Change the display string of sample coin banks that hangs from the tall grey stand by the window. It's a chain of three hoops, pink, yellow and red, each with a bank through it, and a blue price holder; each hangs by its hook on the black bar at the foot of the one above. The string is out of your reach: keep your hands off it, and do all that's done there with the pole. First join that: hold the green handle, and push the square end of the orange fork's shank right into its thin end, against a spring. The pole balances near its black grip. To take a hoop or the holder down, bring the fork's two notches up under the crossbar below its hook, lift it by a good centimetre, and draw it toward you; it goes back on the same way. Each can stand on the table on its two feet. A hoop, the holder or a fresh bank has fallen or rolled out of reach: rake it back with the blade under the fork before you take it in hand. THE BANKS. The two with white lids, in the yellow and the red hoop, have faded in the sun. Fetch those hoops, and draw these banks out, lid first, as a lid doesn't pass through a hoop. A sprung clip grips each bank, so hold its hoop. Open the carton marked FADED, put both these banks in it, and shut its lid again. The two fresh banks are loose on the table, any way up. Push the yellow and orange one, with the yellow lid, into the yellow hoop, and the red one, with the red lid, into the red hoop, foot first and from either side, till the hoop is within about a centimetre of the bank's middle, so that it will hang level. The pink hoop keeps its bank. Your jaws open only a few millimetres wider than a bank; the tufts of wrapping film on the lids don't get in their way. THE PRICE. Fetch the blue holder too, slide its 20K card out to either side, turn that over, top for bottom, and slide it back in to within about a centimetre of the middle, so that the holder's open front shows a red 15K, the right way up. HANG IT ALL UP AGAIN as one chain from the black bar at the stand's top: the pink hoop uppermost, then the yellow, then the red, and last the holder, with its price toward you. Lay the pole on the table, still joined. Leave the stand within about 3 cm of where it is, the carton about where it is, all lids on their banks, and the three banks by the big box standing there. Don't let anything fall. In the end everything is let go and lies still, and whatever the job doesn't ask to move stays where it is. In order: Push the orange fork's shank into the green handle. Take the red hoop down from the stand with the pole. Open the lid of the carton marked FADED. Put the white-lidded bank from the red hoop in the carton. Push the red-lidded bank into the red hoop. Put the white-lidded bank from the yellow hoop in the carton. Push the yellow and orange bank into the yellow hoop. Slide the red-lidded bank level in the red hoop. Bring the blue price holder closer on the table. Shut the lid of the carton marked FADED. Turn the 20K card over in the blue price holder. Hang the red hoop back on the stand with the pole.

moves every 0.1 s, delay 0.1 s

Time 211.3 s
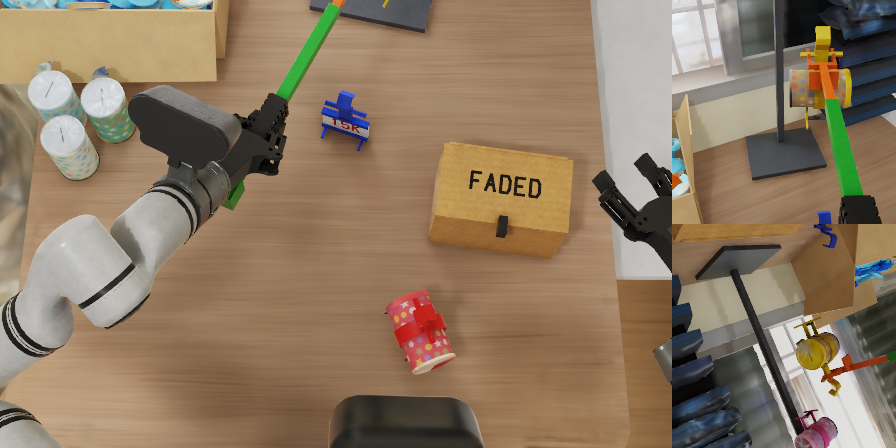C571 R576743350450503587419462455062e627715232 L482741365533560573591499459023e413719292

L515478507502493500490
L515477505502492500490
L515477505502491501490
L515477507503491501490
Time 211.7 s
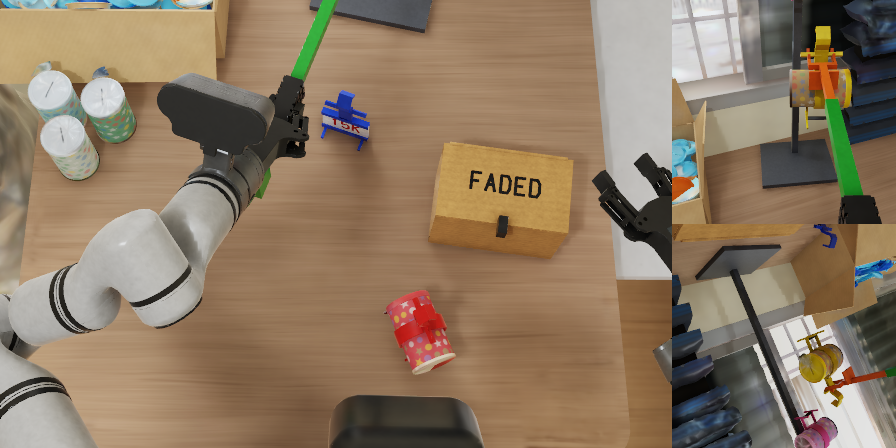C571 R576743350450503587419462455062e627715232 L487735366525560576595499469023e422713301

L516479516503493500490
L515482522502495500490
L511486519502496500490
L508491517
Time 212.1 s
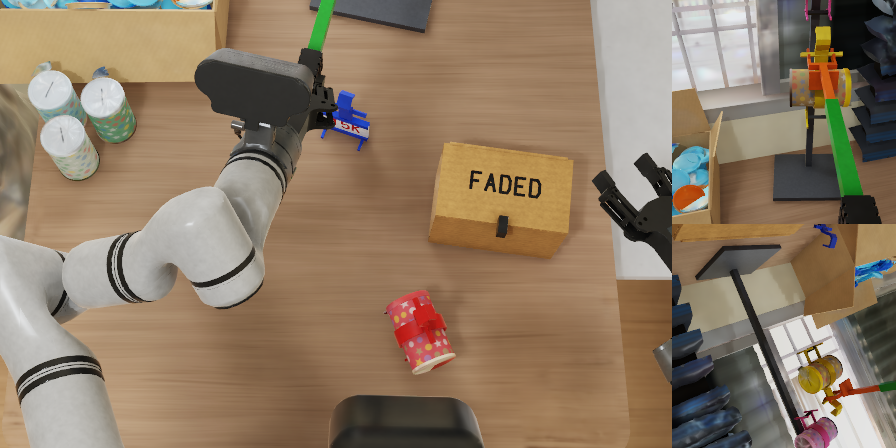C571 R576743350450503587419462455062e627715232 L493729373518560578597501477023e433708308

L505495517
L503495516
L503495513
L502495512
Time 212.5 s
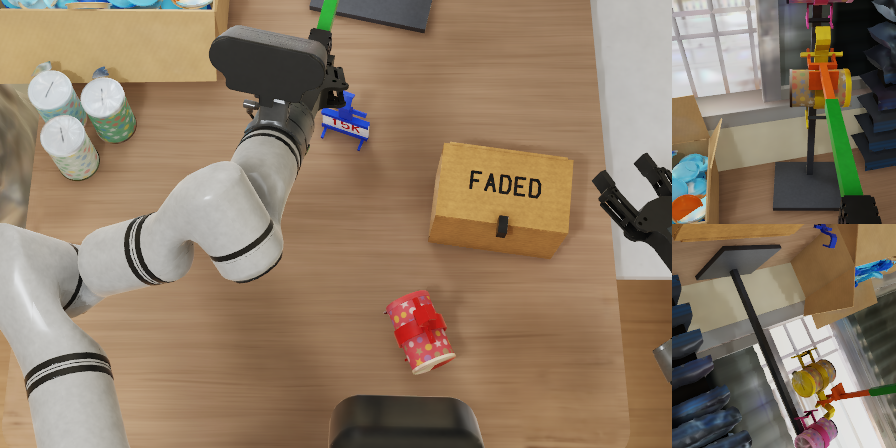C571 R576743350450503587419462455062e627715232 L494729377518560578597500477023e435707309

L501495511
L501495511
L502495510
L502495510
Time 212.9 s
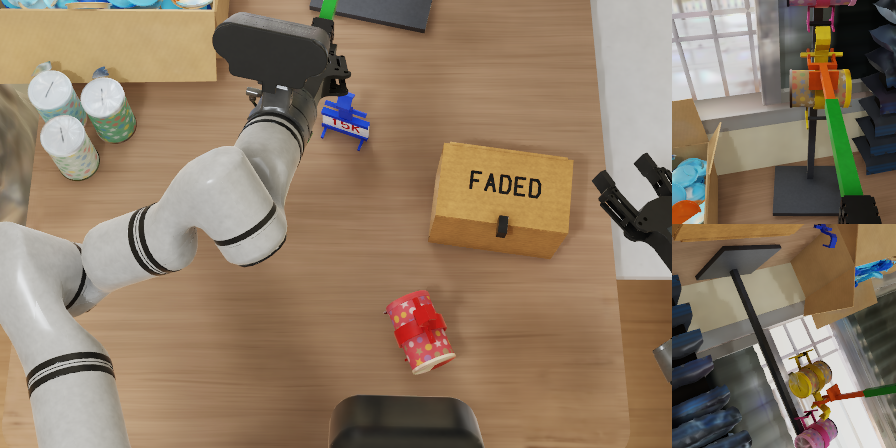C571 R576743350450503587419462455062e627715232 L495729380518560578597500477023e436707309

L501495507
L500495505
L500495503
L500495503
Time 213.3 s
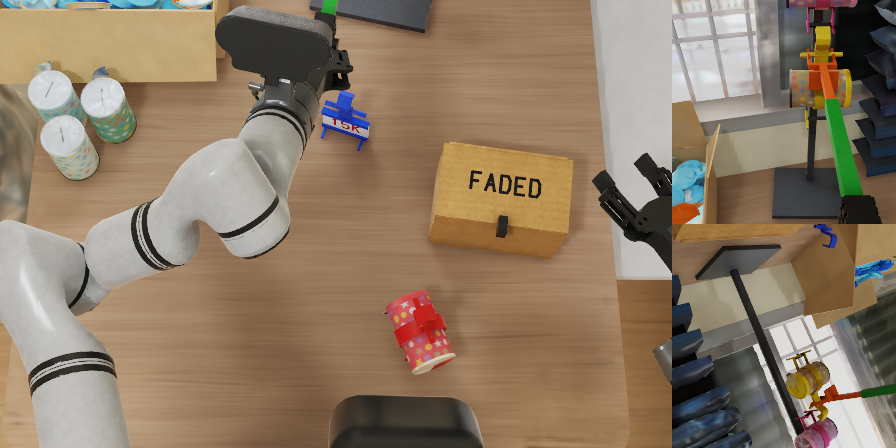C571 R576743350450503587419462455062e627715232 L495729381518560578597500477023e436707310

L499495503
L499495503
L500496502
L500497502
L500498501
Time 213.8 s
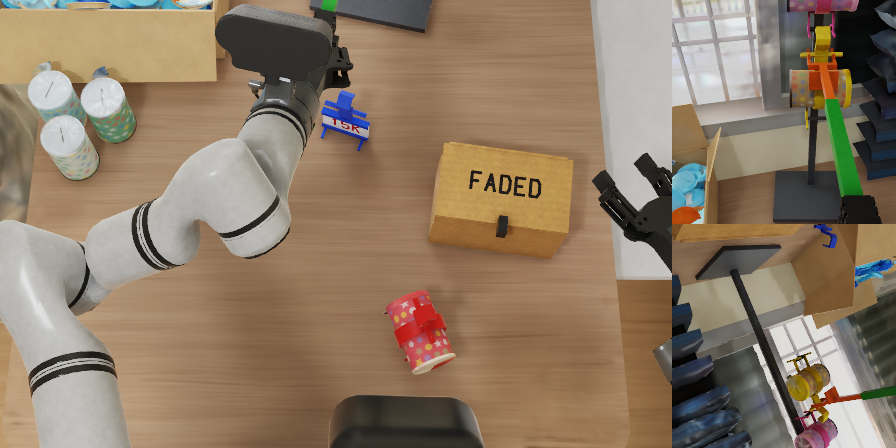C571 R576743350450503587419462455062e627715232 L495728381518559579597501477023e436706310

hold
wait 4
L501502506
L502504512501500500490
L504505515
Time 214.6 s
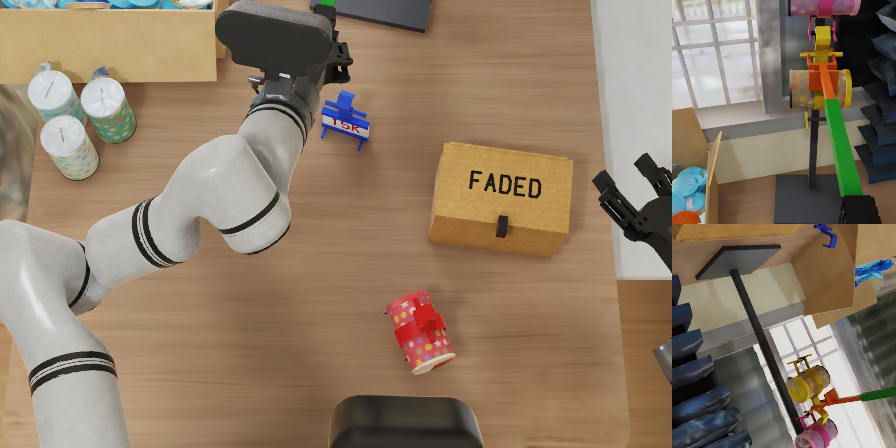C571 R576743350450503587419462455062e627715232 L495728385518557580597501478023e437707310

L505506515500501499490
L505504514
L505502513
L505501512
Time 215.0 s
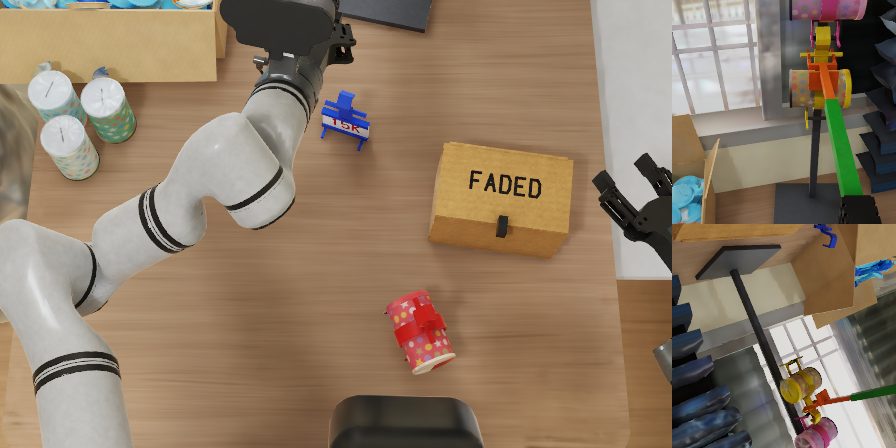C571 R576743350450503587419462455062e627715232 L496729390518557580597500477023e438707310

L505501511
L504503506
L504505503
L503508501
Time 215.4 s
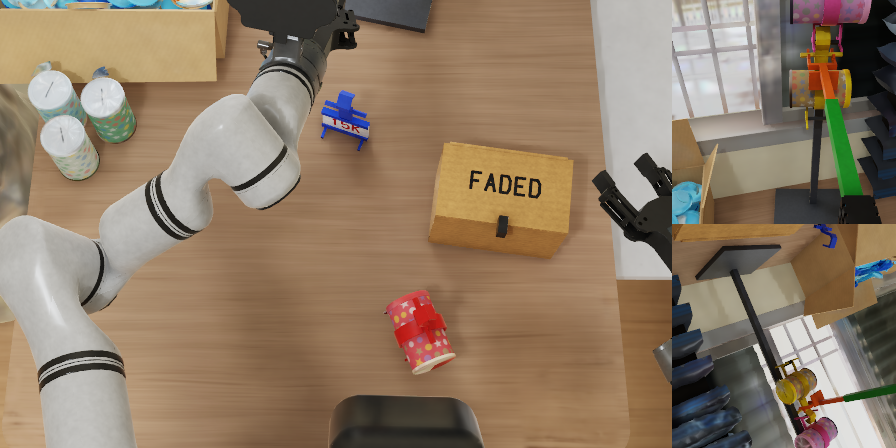C571 R576743350450503587419462455062e627715232 L497730394519557580597500477023e439708310

L502510500
L501512499
L502511499
L502509499
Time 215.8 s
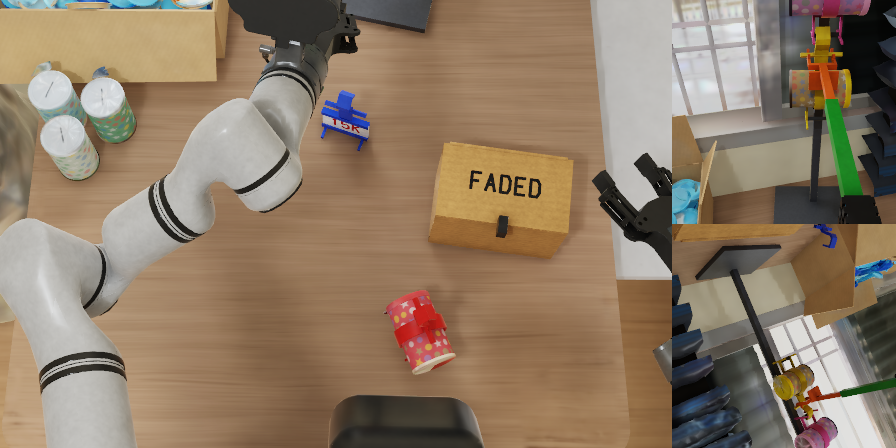C571 R576743350450503587419462455062e627715232 L497733394518557580597500477023e439709310

L502508499
L502510498
L502511498
L502509498
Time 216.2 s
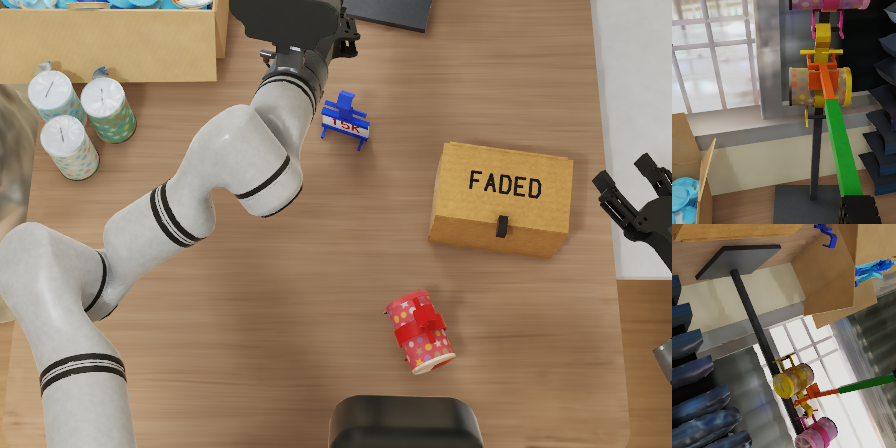C571 R576743350450503587419462455062e627715232 L497736394518557580597500477023e439711309

L502505498
L502503499
L502503499
L502503499
L501503498
L501502499
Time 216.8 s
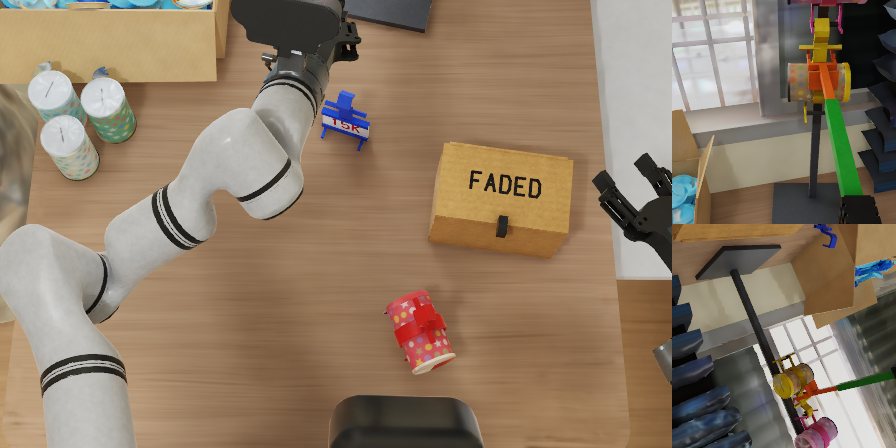C571 R576743350450503587419462455062e627715232 L498736394519557580597500477023e439712309

L500502499
hold
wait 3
L498500495
L496500491
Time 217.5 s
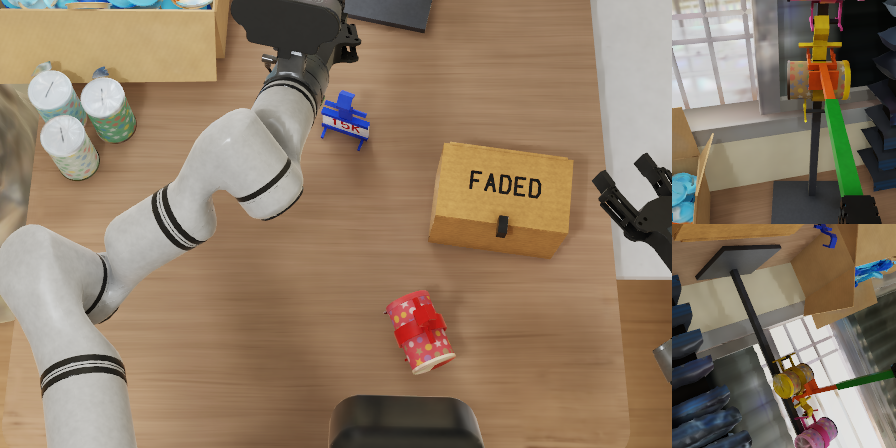C571 R576743350450503587419462455062e627715232 L498737393519557580597500477023e438712309

L494500488
L494499486
L493499479
L491498473
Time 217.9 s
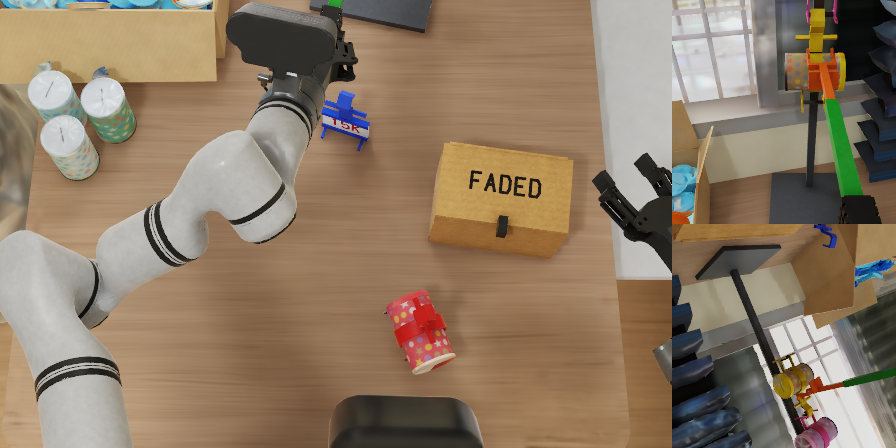C571 R576743350450503587419462455062e627715232 L496737384520558579597500476023e434714307

L486504471500501500490
L482509471499503500490
L485509482
L484510486499504499490
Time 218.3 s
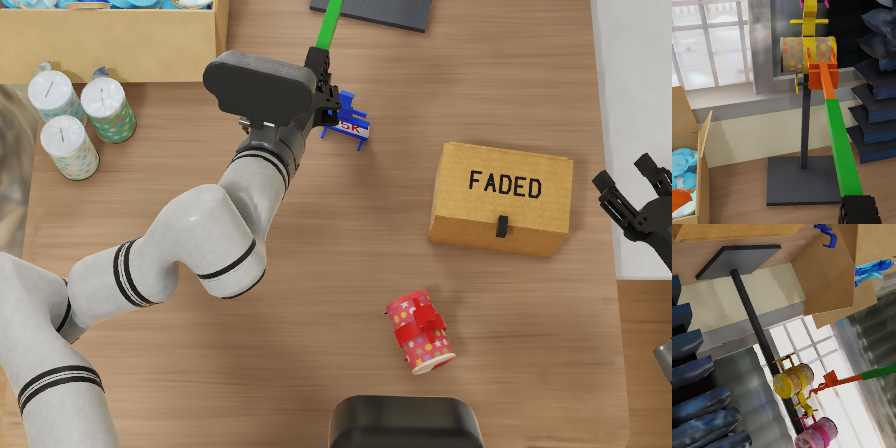C571 R576743350450503587419462455062e627715232 L491740374523558578596499472023e426718302

L483514481499507497490
L483513487498503498490
L484513489498504499490
L484514487499508498490
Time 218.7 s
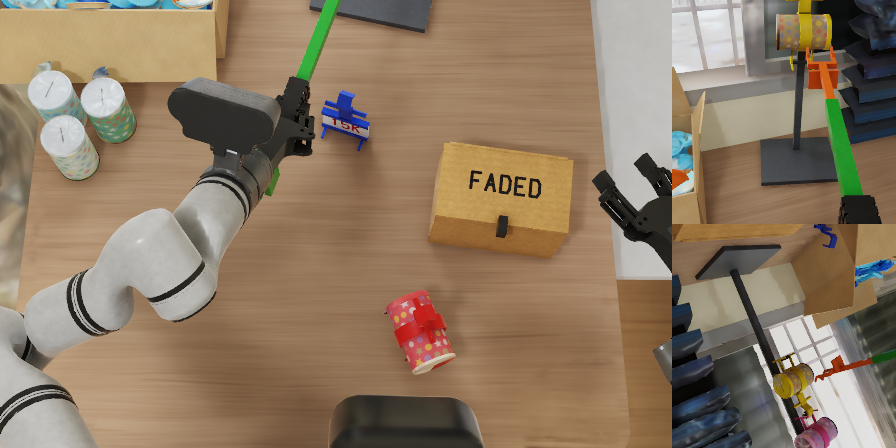C571 R576743350450503587419462455062e627715232 L486745368532559574593496463023e416723292

L477521483497507498490
L478520483498506497490
L480518483498506497490
L481517483498506498490
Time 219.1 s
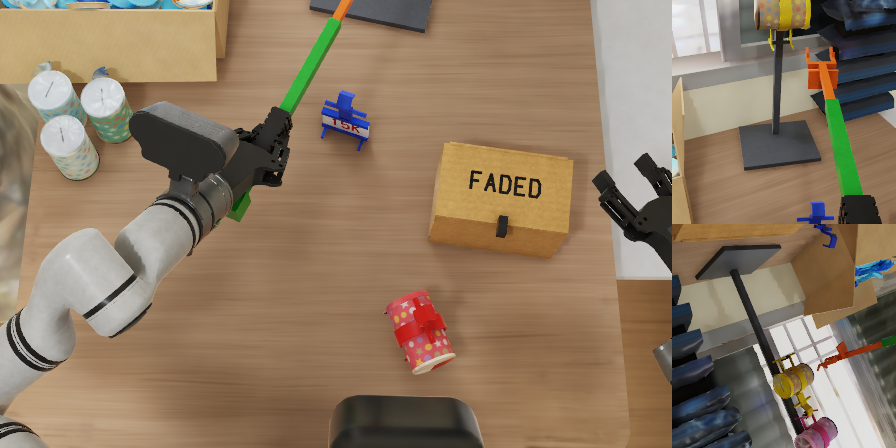C571 R576743350450503587419462455062e627715232 L479753360542560568588492453023e406726277

L482515484499505498490
L482515484499504498490
L483514485499504498490
L484513486499504498490
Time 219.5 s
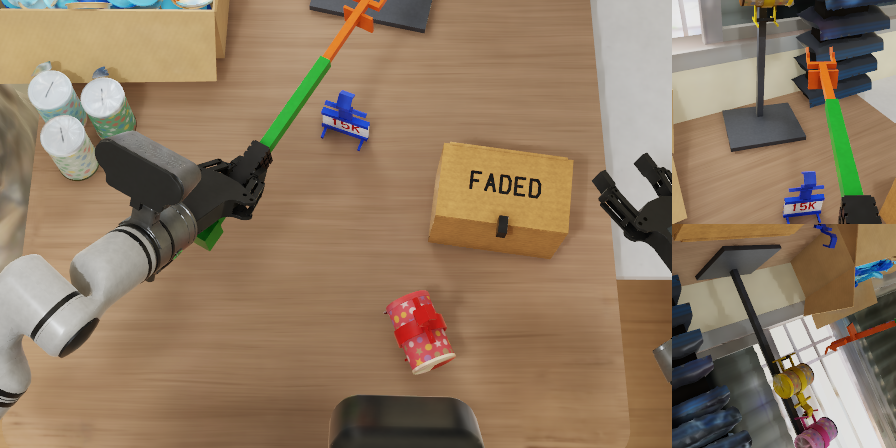C571 R576743350450503587419462455062e627715232 L473759355548560564584491446023e401727265

L485512486499504498490
L486511486499504498490
L487510487499504498490
L487510487499503498490
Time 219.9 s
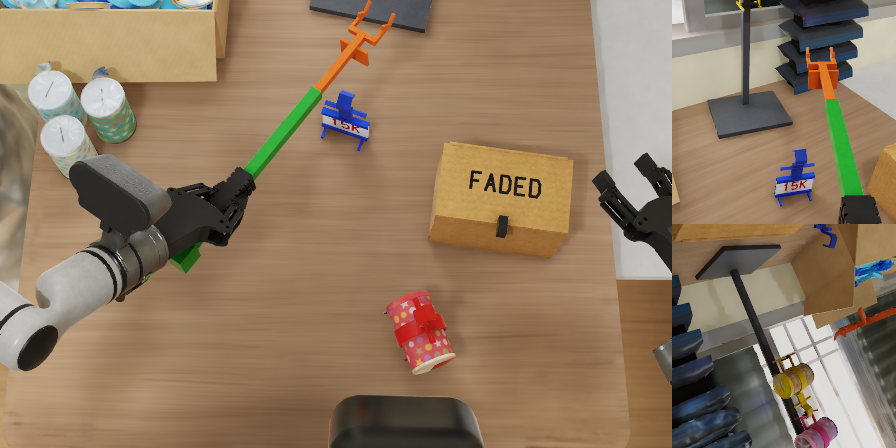C571 R576743350450503587419462455062e627715232 L468764348554559560579489439023e398726253

L487509487499503498490
L488508486499503498490
L488508486500503498490
L489509485500504499490
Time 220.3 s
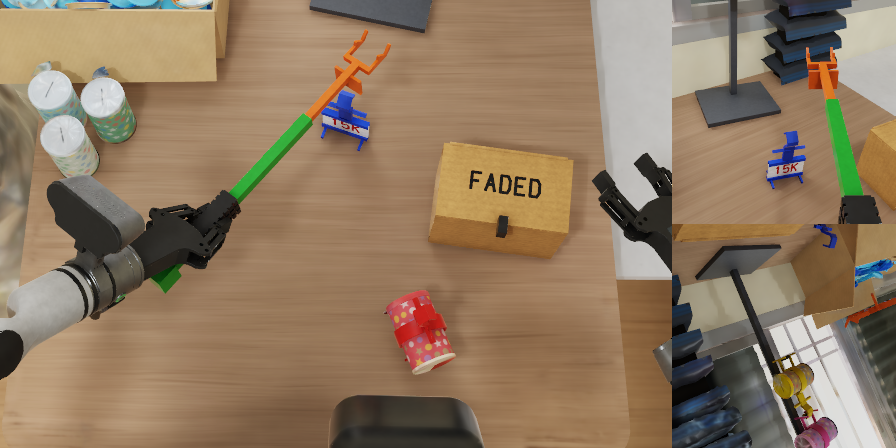C571 R576743350450503587419462455062e627715232 L463767343558559557575489435023e398726247

L489510484499504498490
L489508484499504498490
L489509483499504498490
L490509482500504498490
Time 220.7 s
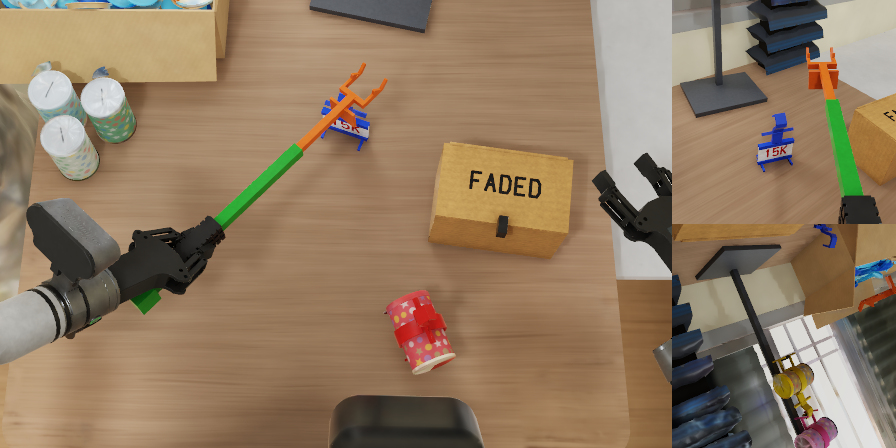C571 R576743350450503587419462455062e627715232 L459771337562558552570488430023e399727241

L489510480500504498490
L489509480500505499490
L489510479500505499490
L489510478501505498490
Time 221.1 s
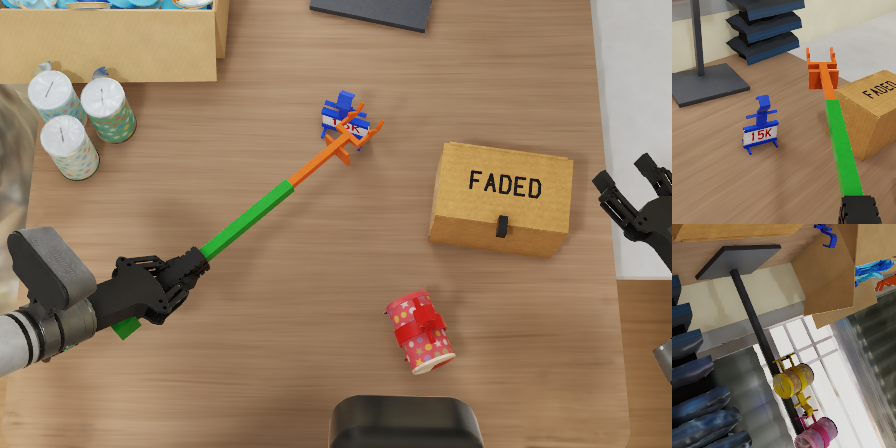C571 R576743350450503587419462455062e627715232 L453776327566558548564490424023e401728235

L489512476501505498490
L490512475501506499490
L490514473501506499490
L490515473501506499490
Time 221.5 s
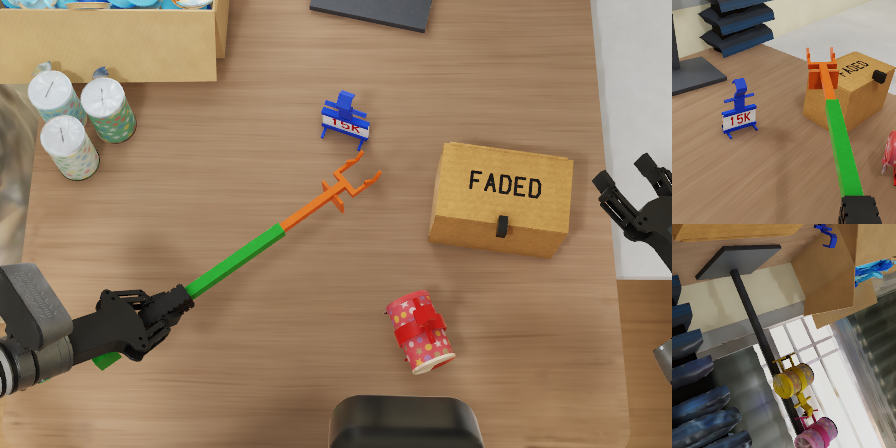C571 R576743350450503587419462455062e627715232 L448782318570557543557491418023e403729231

L491516472501506500490
L491517473502507500490
L492519472502507500490e508509496
L493520472502506499490e508509497
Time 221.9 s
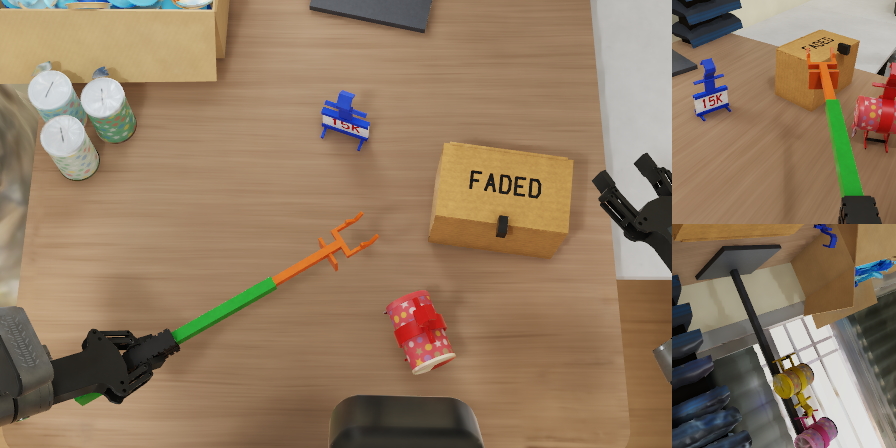C571 R576743350450503587419462455062e627715232 L444790307573557537549495413023e405731229

L498511483501503499490
L497512484500503500490
L496517478502506500490
L496517479501505500490
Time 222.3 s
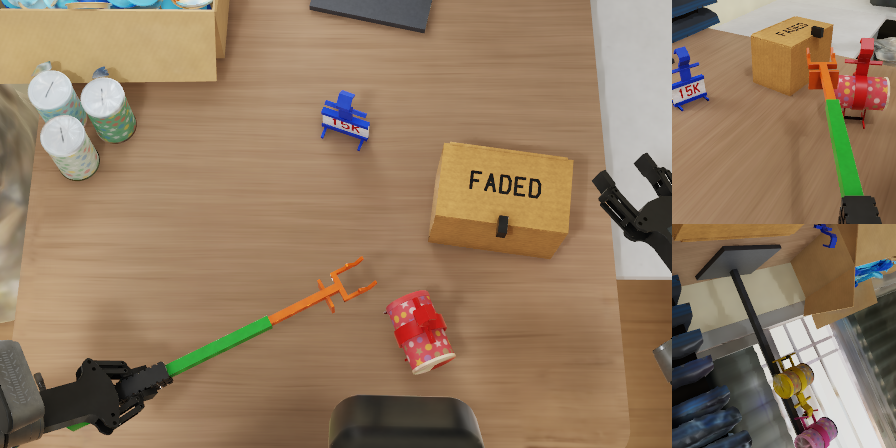C571 R576743350450503587419462455062e627715232 L441797298575557534542498409023e406733228

L500516481501505500490
L502518481502505500490
L503515483501504500490
L511507495
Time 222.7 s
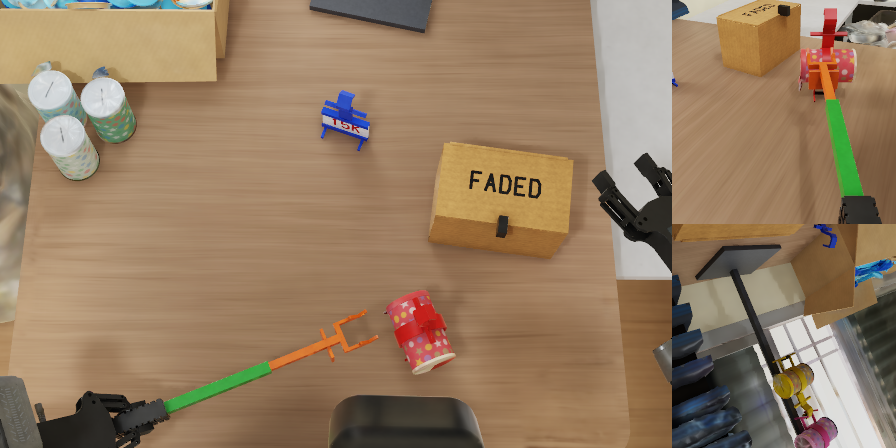C571 R576743350450503587419462455062e627715232 L441804291576558530536500407023e408734228

L516503501
L517502502501501499490
L513502502
L511500502
